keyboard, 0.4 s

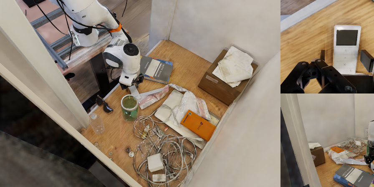R -34 973 551, -1 100 0, 91 1 41, 65. Camera 997, 2 88 47, 100 -2 0

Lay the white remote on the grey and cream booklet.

> f1
